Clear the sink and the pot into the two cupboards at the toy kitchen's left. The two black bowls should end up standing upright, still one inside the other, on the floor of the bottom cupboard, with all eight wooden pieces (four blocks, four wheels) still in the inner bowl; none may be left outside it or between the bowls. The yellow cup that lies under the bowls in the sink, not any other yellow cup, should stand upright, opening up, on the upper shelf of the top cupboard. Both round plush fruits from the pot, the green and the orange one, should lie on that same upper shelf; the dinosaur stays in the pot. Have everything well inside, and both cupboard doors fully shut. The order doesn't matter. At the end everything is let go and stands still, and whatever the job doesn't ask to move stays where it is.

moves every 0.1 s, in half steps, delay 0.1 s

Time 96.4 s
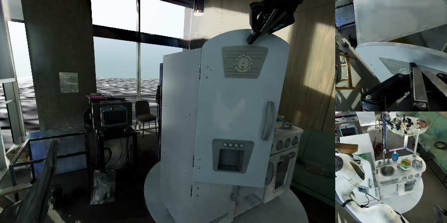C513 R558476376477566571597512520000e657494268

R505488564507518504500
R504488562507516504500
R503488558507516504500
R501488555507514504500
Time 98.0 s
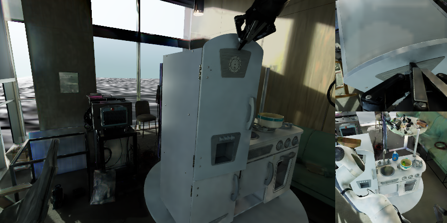C513 R557478392483567572598512512000e649489273

R505484527509510504500
R505484526509508504500
R505486526509508504500
R502490521506508501500
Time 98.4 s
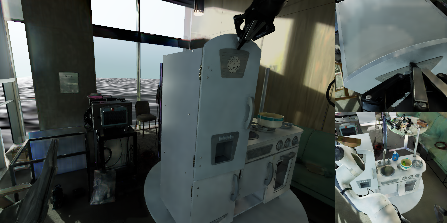C513 R557476393483566573599513511000e648489274

R501496515504506501500
R498498508
hold
R499498496
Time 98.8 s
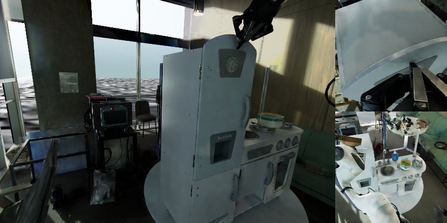C513 R558476396485565575599513509000e647488274

R499498496
hold
hold
hold
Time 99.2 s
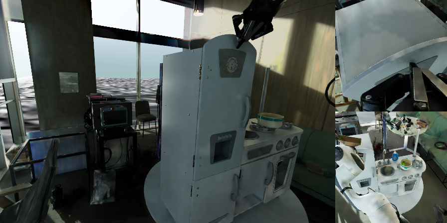C513 R557475396485564575599513509000e647488273

hold
hold
R500502502
R499502504
R496502507
R496500509
R494500511
R493500515
R493500513
R500500500
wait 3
R514502480
R526502460
R538504444
R544508433
R544514435498500500519
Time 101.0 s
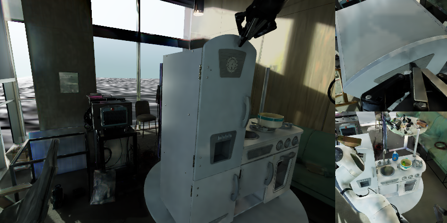C513 R559474393485564575599513508000e648489272

R539518440498500500519
R533522448498500500534
R528524451498498500525
R526526452498498500535
